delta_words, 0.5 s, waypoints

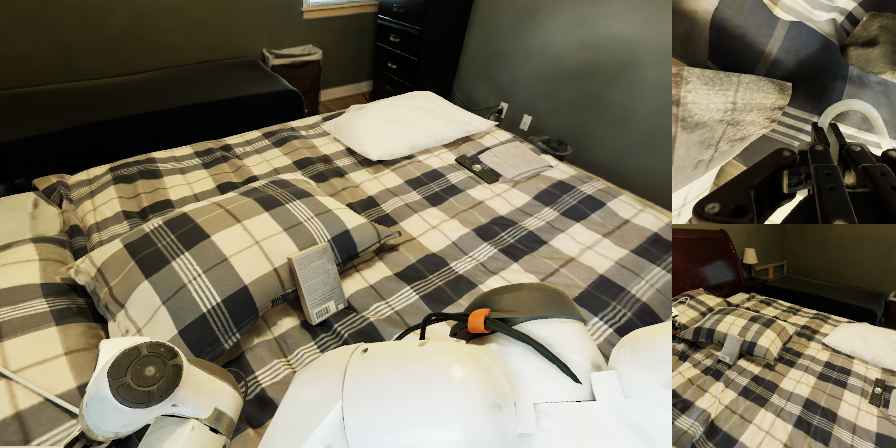R -401 624 178, -58 81 8, -38 -17 -91, 8. Camera 729, 0 67 74, 100 0 0

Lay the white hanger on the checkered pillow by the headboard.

R right 1 away 4 cw 1 close 7
